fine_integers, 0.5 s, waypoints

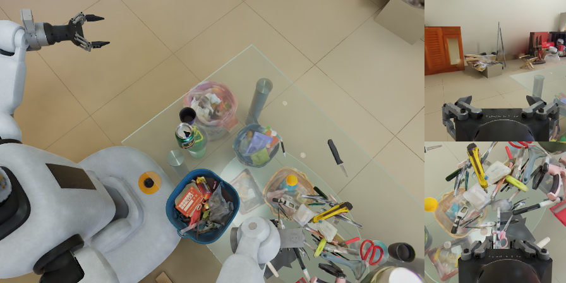R 426 -455 89, 27 -22 -94, -59 -81 2, 26. L 418 442 181, 89 -37 -26, -39 -92 0, 102. Camera 291 -295 1016, 18 22 -96, 77 -63 0
42640,-45469,8896,28262,-9154,5010,2571,41817,44213,18057,22756,-4605,17437,10180

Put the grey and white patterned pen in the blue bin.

43669,-46271,7028,28373,-9559,5030,2404,41817,44213,18057,22756,-4605,17437,10180
